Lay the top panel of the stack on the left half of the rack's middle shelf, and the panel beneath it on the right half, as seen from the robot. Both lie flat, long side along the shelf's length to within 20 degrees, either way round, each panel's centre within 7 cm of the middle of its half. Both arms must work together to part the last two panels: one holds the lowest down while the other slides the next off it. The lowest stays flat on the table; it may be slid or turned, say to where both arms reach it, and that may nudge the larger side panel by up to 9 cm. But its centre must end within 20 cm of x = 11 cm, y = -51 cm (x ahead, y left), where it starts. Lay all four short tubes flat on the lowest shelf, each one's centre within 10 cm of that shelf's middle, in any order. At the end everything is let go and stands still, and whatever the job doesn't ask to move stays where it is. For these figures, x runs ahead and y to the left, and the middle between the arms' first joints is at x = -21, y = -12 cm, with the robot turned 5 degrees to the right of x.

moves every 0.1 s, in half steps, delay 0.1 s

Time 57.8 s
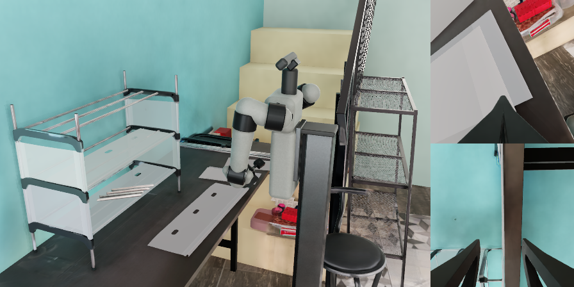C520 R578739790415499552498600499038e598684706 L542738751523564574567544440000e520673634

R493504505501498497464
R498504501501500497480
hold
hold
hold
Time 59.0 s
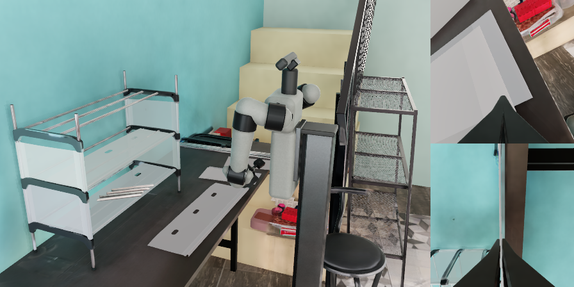C520 R576737792414499551499600501001e598684707 L542738751523564574567544440000e520673633

R474438467497476503499 L499470498
R460432449497466503499 L487458473503496497500
R452430440494460502499 L476450451506492493500
R444434436494458502499 L456462412506486493500
R445440438496458501499 L443466391505482491500
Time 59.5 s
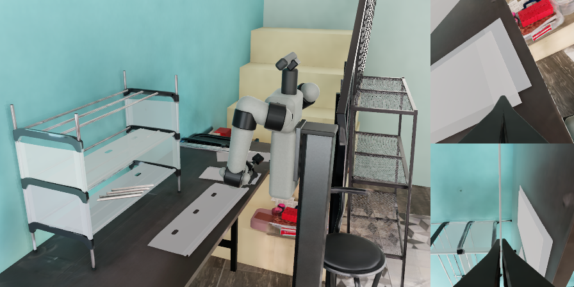C520 R567721782404499527498600497001e603684702 L539729743523560576570544444000e516671623

R446442440498458501499 L441472379505482491500
R446444440498456501499 L440472384508480493500e501464374
R442448437498456501499e561474523 L448478381508480493500e515460377
R446456435499456496499 L459488376507480491500
R447460433499456496499 L466498373504482490500
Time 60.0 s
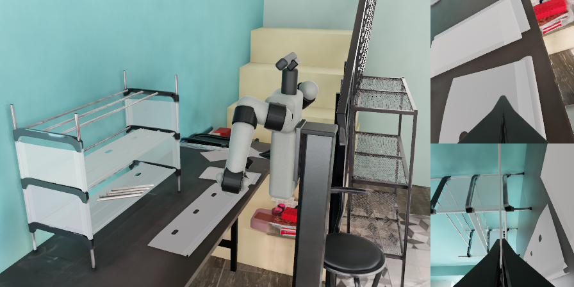C520 R552707766401497490498600495001e614680704 L525722713513555583581542459000e514662593

R445460432499454498499 L458498375505480491500
R441458429500454500499 L460496385506480493500
R440458427502454499499 L467498390504482494500e523444435
R439458423500454500499 L479496426504488494500e521464455
R438456421500454500499 L490498454503492497500
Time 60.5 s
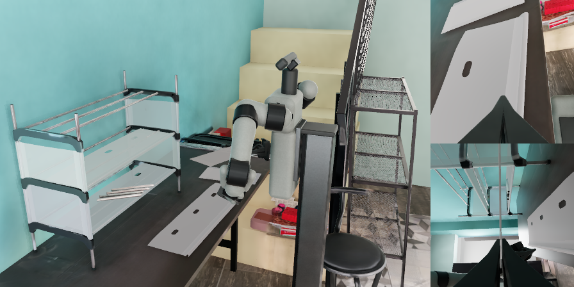C520 R537697749412498453501600495001e620675715 L515722683504552586588538473000e517646574

R432450417503456503499 L501494487505496496500
R431448414503456503499 L501494502
R430448412501458504499e481460587 L499494507
R430448416502462506499e478442601 L499492507
R435450412503464503499 L499492507
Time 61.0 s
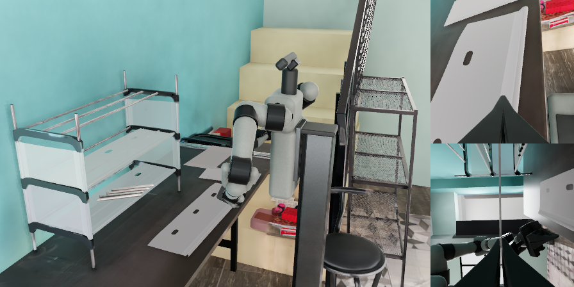C520 R519685727435497424500600496001e614670731 L515722679503551586590537475000e518643571

R435450412503468503499 L499494507
R433448413502474506499 L498496505
R432444415503478507499e424448569 L500496506
R430442416503482507499e422454557 L500498504
R430442418505486507499
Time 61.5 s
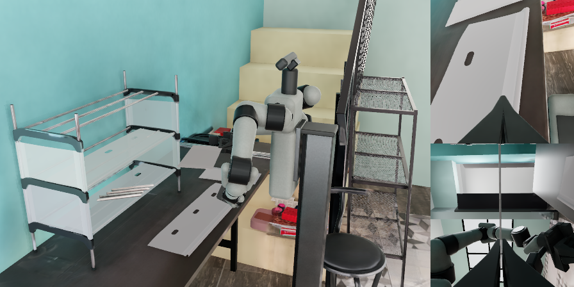C520 R502674703455495411499600495001e600660749 L515722679503550586590537476000e518643571

R425444416503494507499
R421442415499498507499
R421444415498502505499e421506491
R419446416498508505499e421504486 Le509504494
R418452419501512504499 Le509504494
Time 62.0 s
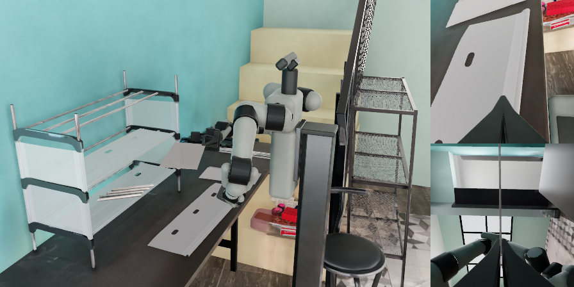C520 R483663681457496410496600497001e580659750 L514722680502549587590537477000e518644571

R416456415501516502499 L508500499
R414460414501522502499 L507504495
R412462415499526503499e424514455 L500504496
R410468415498530501499e422508451 L500502496
R406470421502532499499
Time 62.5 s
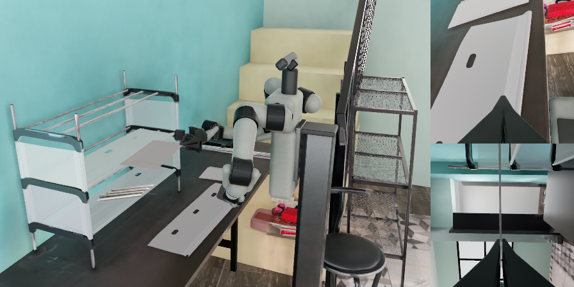C520 R461655660440497420497600499001e562664740 L515721680502549587590536477000e519644571

R405474424499534498499
R405476424499536496499
R411486439500528496499e419478438
R419486453500518500499e423458458
R416488473503510501499
